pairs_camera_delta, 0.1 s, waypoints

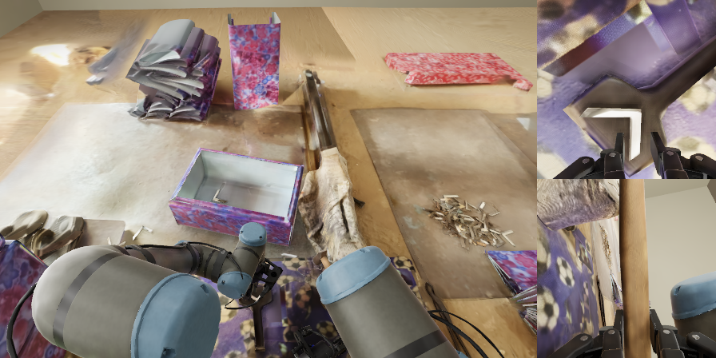R 266 434 808, 85 -39 36, 9 -56 -82, 28. L -60 389 955, -5 79 61, -50 51 -70, 30. Camera 1005, 0 -68 -73

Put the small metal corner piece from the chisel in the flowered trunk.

R: position x=+0 y=+0 z=+0 rotation rx=+0.2 ry=-0.1 rz=+0.3 grip=-28 | L: position x=-1 y=+5 z=+3 rotation rx=+0.0 ry=-0.2 rz=-0.1
